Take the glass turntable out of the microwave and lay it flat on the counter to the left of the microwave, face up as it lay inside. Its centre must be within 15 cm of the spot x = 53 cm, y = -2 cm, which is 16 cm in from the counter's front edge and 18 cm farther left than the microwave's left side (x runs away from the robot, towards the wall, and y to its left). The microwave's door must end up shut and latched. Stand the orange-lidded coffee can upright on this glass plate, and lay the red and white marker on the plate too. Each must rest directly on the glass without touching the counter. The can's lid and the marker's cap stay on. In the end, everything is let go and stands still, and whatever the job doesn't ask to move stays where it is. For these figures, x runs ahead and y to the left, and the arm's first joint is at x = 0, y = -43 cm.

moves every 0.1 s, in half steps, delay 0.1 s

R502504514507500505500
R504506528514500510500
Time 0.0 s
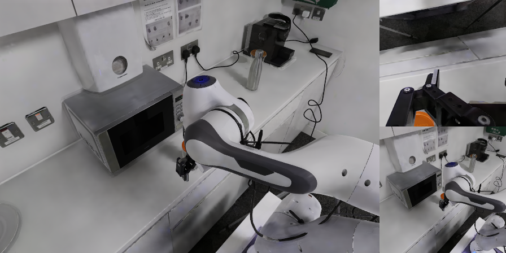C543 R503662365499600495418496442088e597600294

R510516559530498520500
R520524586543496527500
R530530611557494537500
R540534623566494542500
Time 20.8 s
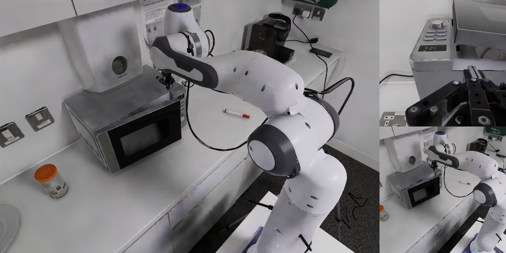C543 R475641456483596522426502433000e554591344

R484506499496506503500
R484508499496506501500
R484510499496504501500
R488508500
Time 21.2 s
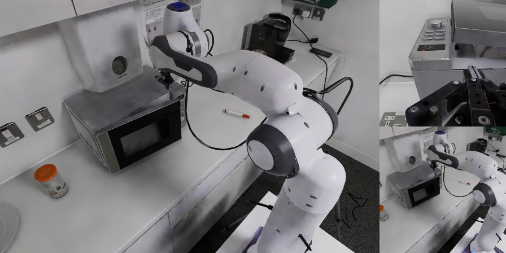C543 R474641456483596521425501434000e554592345

R492504503
hold
R505498503
R504496501
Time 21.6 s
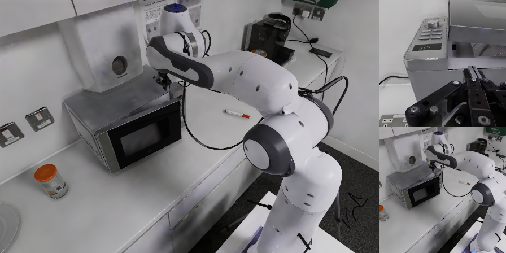C543 R472642456483596520424500435000e552592346

R504498497
hold
hold
hold
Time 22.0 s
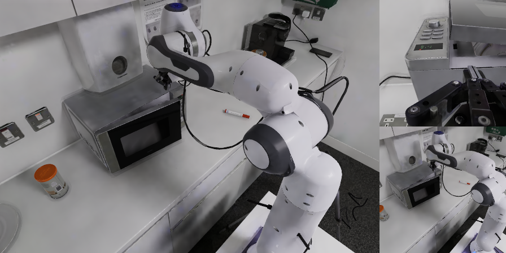C543 R472641456483596520424500435000e552592346

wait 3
R502516498
R502532498
R501552496
R500564498
R498570498
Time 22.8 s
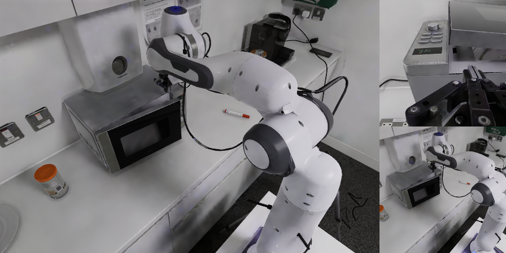C543 R473645456484597519424500435000e552592346

R498572498
R498562498
R500550498
R500530500
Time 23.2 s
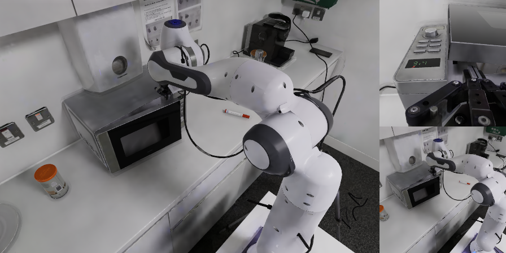C543 R472654455484597518424500435000e552592346

R500516500505498503500
R506506489505498503500
R515502479505498503500
R521500468505498503500
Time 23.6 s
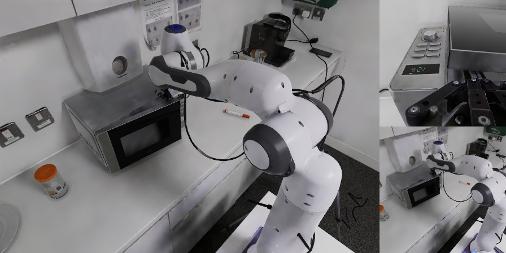C543 R472658455485597518424500435000e552592346

R528500461505500503500
R531500456507500503500
R533500454507500503500
R538502437506500501500
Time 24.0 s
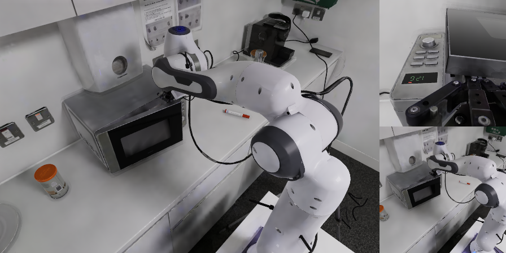C543 R475658451483597517424499434000e556591342

R544502422506502501500
R548502399506502501500
R551502380507502503500
R551502354507502503500
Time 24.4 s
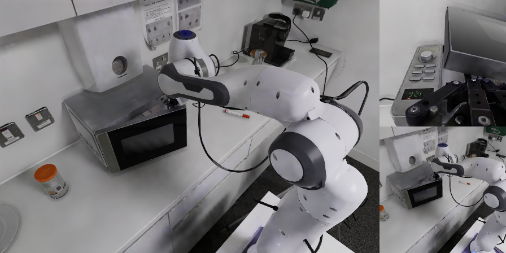C543 R480658441484597517425499434000e564589335

R548502336507502503500
R536502324507504503500
R527504317507504503500
R515506315507504503500
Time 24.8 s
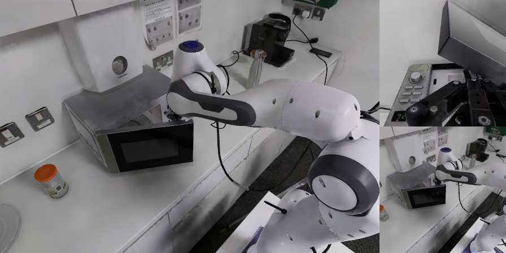C543 R484657422484597517424499435000e576588323

R507508317506504501500
R492506323506506501500
R480506329504506501500
R464506338504506501500
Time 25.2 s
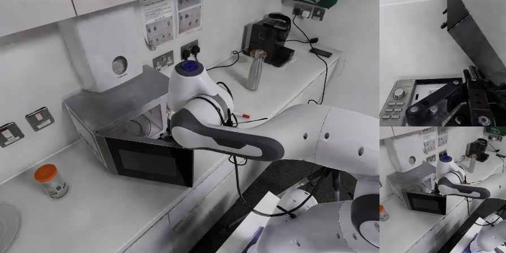C543 R482657393484597519423500436000e589592310

R452506344501506504500
R440504358501506504500
R432504369498508502500
R431502390498508502500
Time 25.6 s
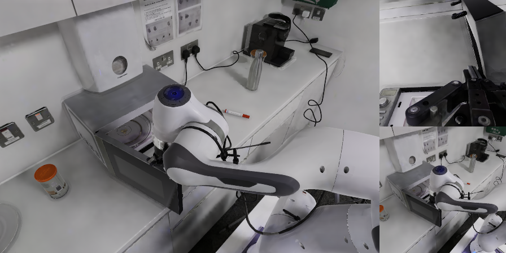C543 R474658370484596522422501437000e593595304

R430498404498506502500
R438496427496506503500
R445494446496504501500
R461494470
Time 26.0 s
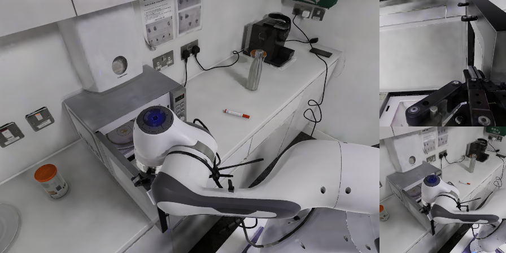C543 R466658355484596523421501439000e591595303

R473494484
R483494493
R487492496
R489492496
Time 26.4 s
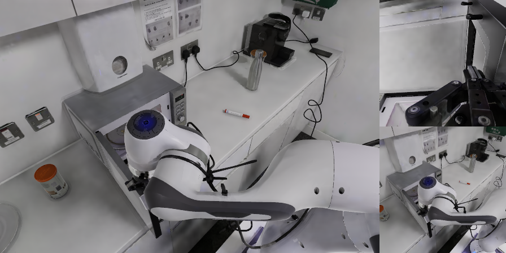C543 R463659353484596523421501439000e589594304

R489492496
R491492495
R493496497
R496498499
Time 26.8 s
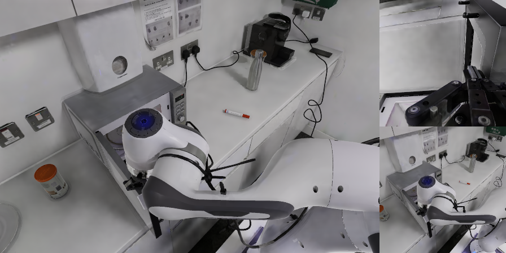C543 R463658353484596522420501440000e588593305

hold
hold
hold
hold
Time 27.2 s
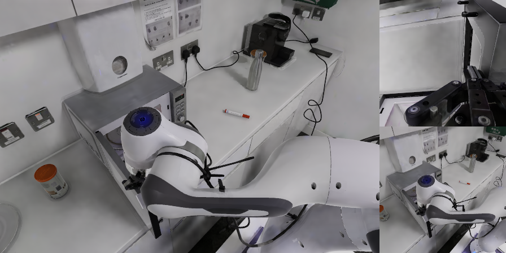C543 R462658353484596521420500440000e588593306

hold
R509500517502494498500
R518500534503488495500
R534500573506472487514
R550500609509460482507
R562502648512446476513
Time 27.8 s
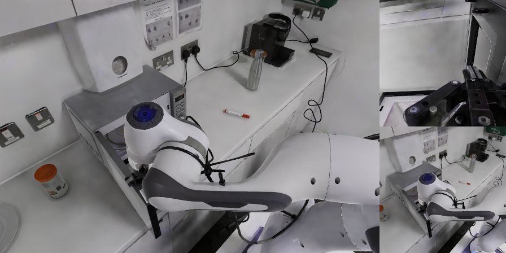C543 R464657357486597521424502435006e588593307

R568504669516436471500
R560512681517430467514
R546516685519428465510
R519528689531432465507
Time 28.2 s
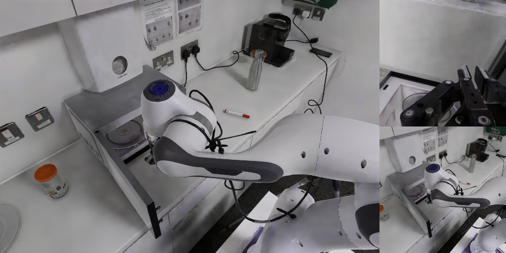C543 R474658381492597523446515417018e586591312

R491536694542436469500
R460550691550440472500
R441562686554440473500
R427568674555440477500
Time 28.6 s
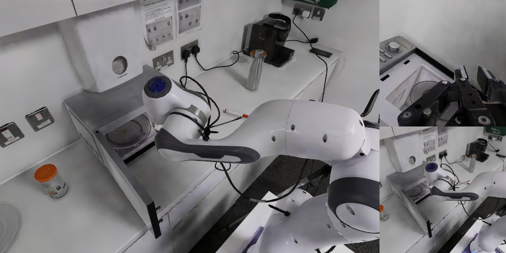C543 R476663405497593537472534410022e579589318

R421572665554438481500
R418572647551436490500
R420570632550434496500
R426564607545438501500
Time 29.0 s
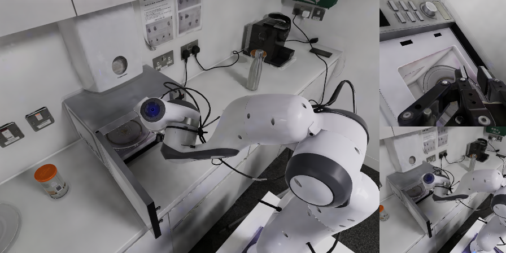C543 R466674432491578562504563422022e564588329

R433562586539442504500
R443550560531450505500
R450540541525456504500
R456542531515468504500
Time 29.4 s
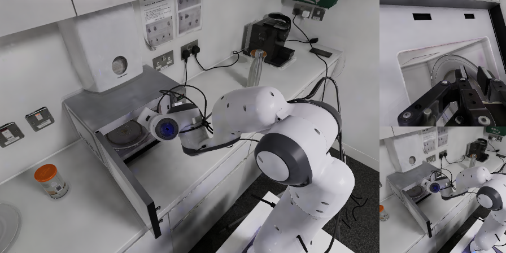C543 R458683447473562573522578441022e554591340

R459546525507476503500
R466558516501480504500
R473568506499482504500
R484564499496486503500
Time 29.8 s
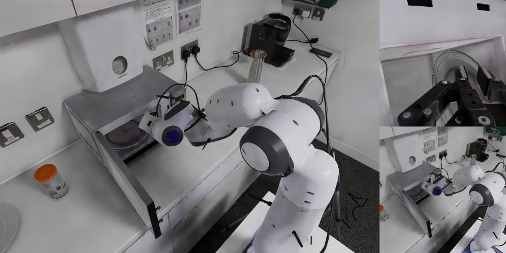C543 R454689452465557575526582450022e549593347

R489554492494488501500
R490540485494490501500
R491530481494490501500
R490522477496490501500
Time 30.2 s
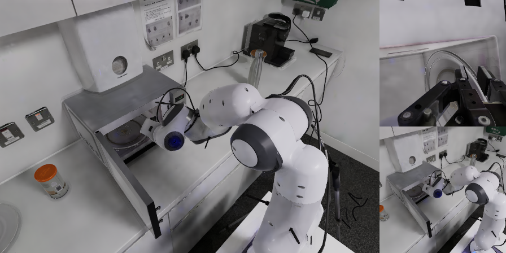C543 R453696453463556574527583450022e545596351

R490520473496490501500
R492516477496492501500
R495512481496492499500
R499510484496494499500
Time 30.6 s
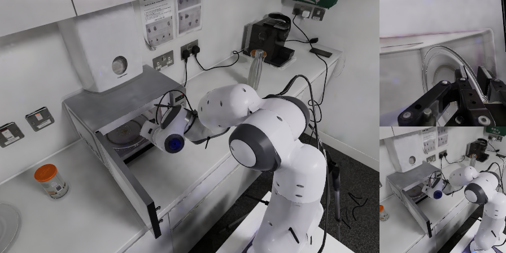C543 R451697451461556573527583451022e544596352

R500508486496494499500
R500508486496494499500
R502508486496494499500
R502508488496494499500
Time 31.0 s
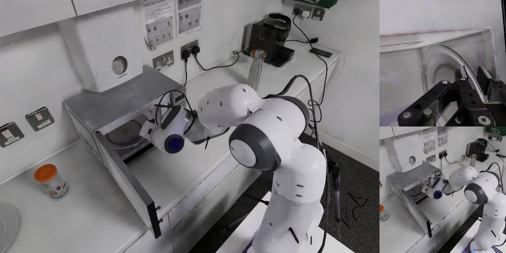C543 R451698451461556573527583451022e544596352

R502508489496496499500
R503506493
R501504496
R501502496
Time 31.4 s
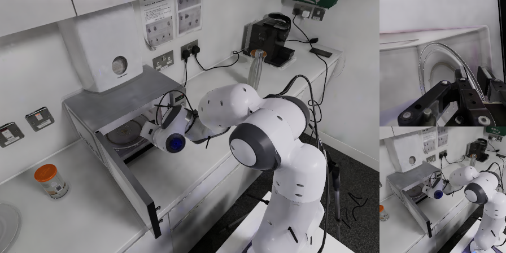C543 R451699450460558571528582450022e545596352

hold
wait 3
R499504494502498500500
R494508489
R490508485500498500500
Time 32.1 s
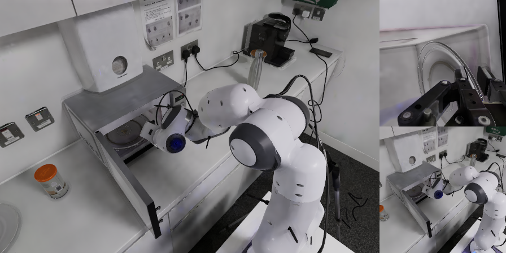C543 R451699450459558571529582450022e545596352

R487506484500498500500
R485504482
R483504481500498500500
R482504479500496500500
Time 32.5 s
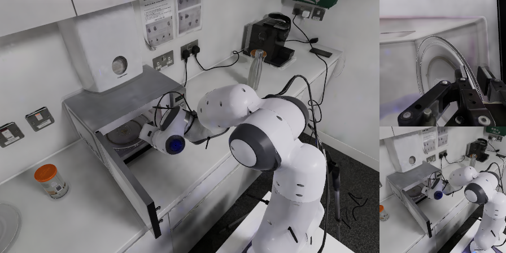C543 R449699448458558570530582451022e544596352

R482504479
R482504477
R482502477500496500500
R480498475
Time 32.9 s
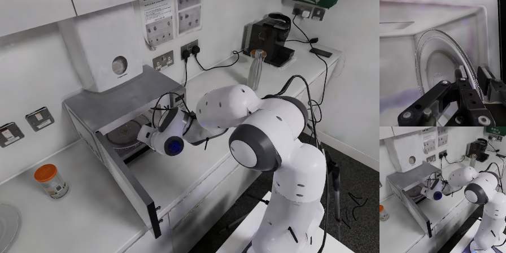C543 R447699446457558569531582451022e544596352

R475496470
R470492464500494500500
R465490461500494500500
R461488462500492500500
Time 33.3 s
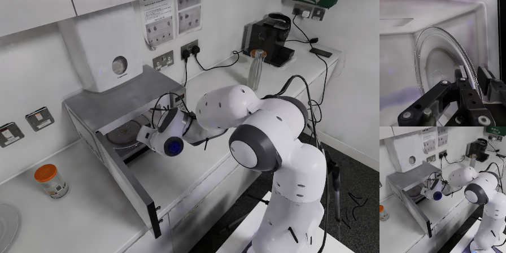C543 R447699444456558569531581451022e544596352

R459486462500494500500
R458486464502494502500
R456484469502494502500
R455486475502494502500
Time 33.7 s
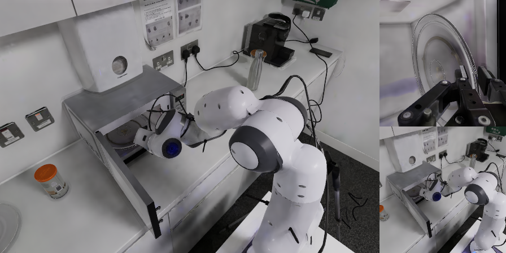C543 R444699441454559567533581451022e544596351

R457486483
R456488489502496502500
R455490495
R452492504504496501500
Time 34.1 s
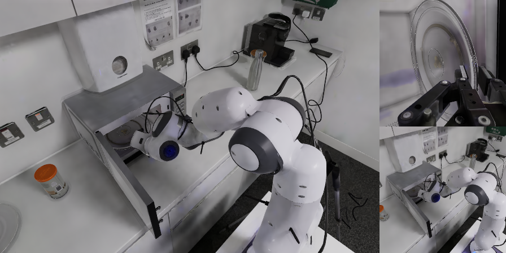C543 R440699436452559565534581452022e543596350

R451492512
R451494520
R450496526
R452494530509500505500
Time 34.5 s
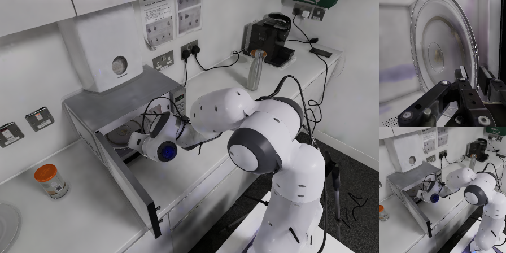C543 R437699435451559564535581453022e542597351

R458494529511500506500
R467490524518502511500
R473486519523502517500
R480482513526504520500
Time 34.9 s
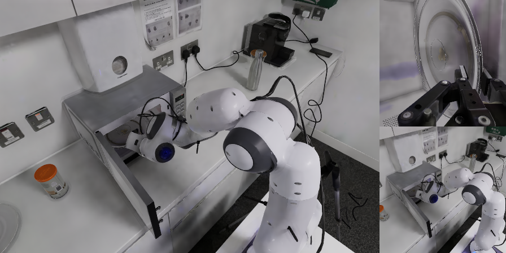C543 R433699437449555566534584457022e540598352

R485480508526504522500
R493478505526504522500
R499476504526504524500
R500476502526504522500
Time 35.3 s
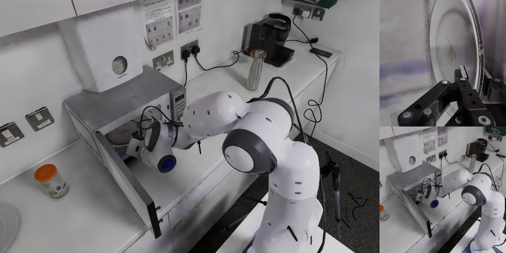C543 R431699438445543572527590467022e539598352

R502474500524504520500
R504474499519502515500
R502476500512502512500
R502476500508502509500
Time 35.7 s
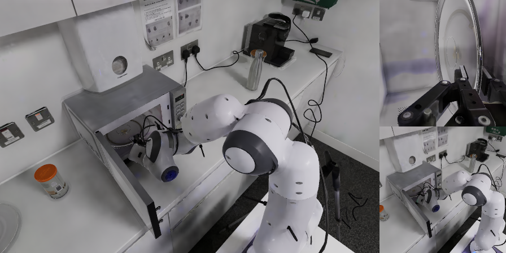C543 R431699438443532575521595475022e538598351

R502474500507502507500
R502476500507502507478
R502476500507502507478
R500476500505502505480
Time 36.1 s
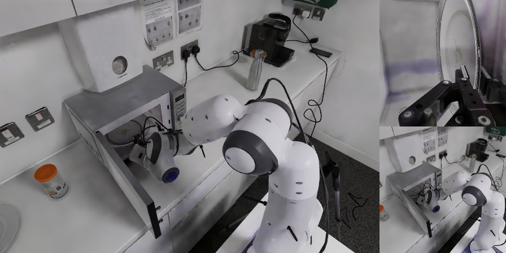C543 R432699438443531576520595476015e538598351

R500476498503500506490
R498476498503500504490
R498476500505500503490
R498476502
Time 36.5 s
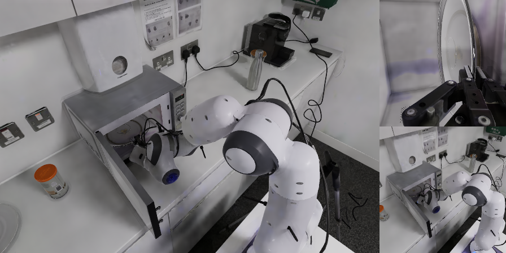C543 R432699438442530576518595476010e538598351

R499480504
R501486506
R501492504
R502490502507500505490
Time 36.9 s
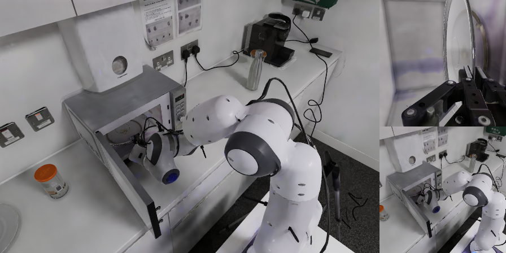C543 R431696438442528577517596478011e539597350

R506486497514500510490
R507480493521500517490
R510476486526500520490
R510480484523500517490
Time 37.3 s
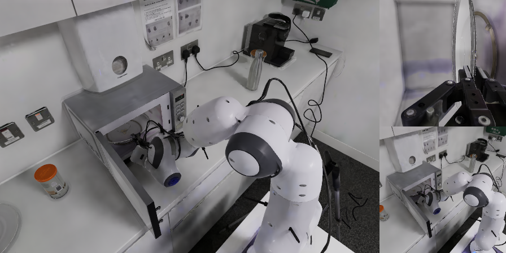C543 R432693438441518579511598486013e539597349

R510484484518500513490
R507488491511500508490
R503492495507500505490
R502496498
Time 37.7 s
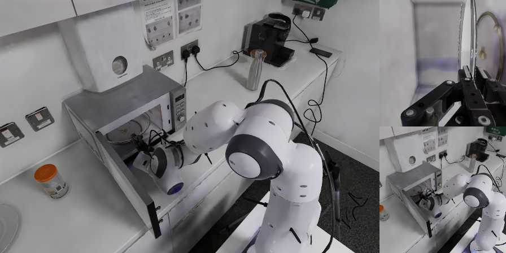C543 R433691437440507580505600495013e539597348

hold
hold
hold
hold
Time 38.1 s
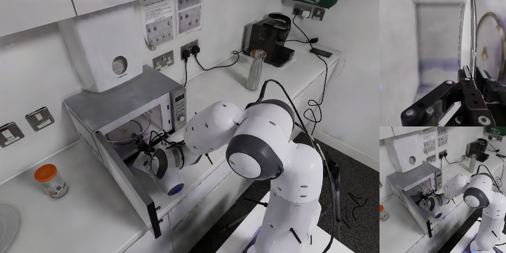C543 R433690436440505580503600496013e539597348

hold
hold
R501502506
R503502506
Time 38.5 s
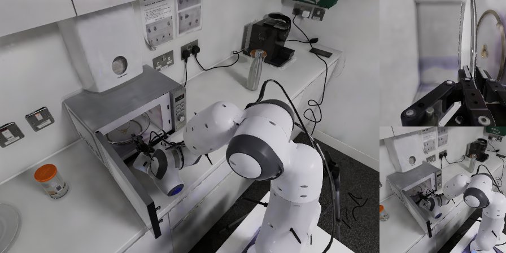C543 R433690436440505580503600496013e539597348

R501502504
hold
hold
hold
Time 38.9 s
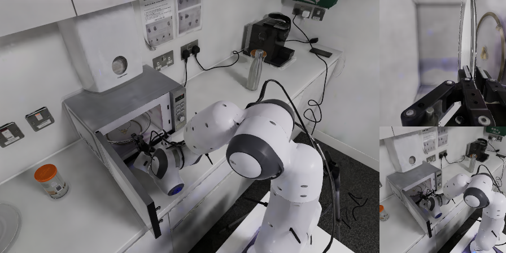C543 R434690437440505580503600496013e539597348

hold
hold
hold
hold
R512496488
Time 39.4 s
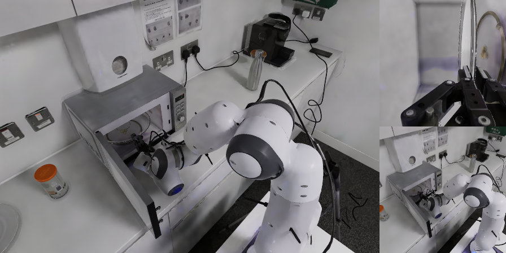C543 R433690436440505580503600496013e539597348

R526490475502500500490
R551480449504500501490
R573466425507500505490
R590452406507500505490
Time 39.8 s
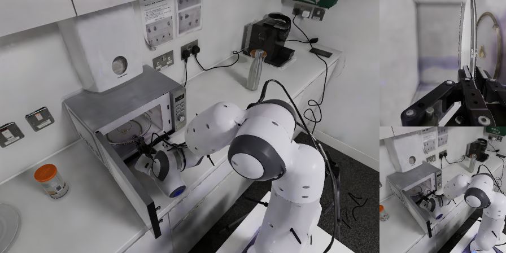C543 R436691434440505580504600497013e541596346

R601440397505502507490
R611426387501506508490
R616414380499510508490
R613408386499512508490
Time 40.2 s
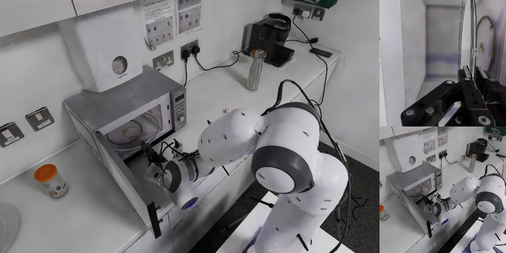C543 R445687423440503580505600500013e549591337

R606408394499512504490
R593416414496514501490
R582424430494518501490
R583420436488526498490
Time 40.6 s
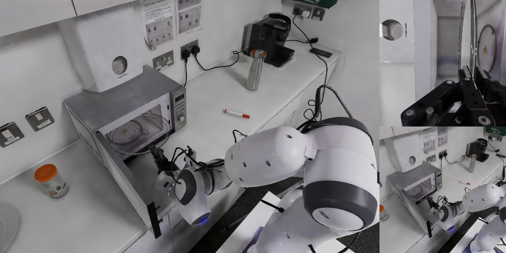C543 R460677408446503584503600498013e568589318

R586416433483534497490
R586406429481540495490
R586398429481540497490
R566402435484532499490
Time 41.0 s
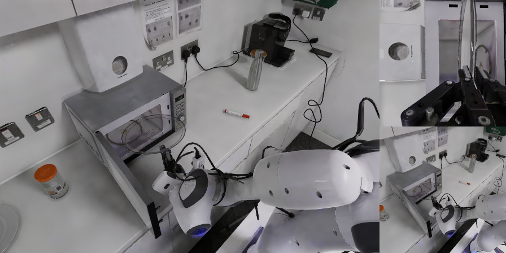C543 R472668400465512593506599489013e584593305

R547412440488522500490
R520410438500504502490
R500406435509492505490
R465396421517480507490
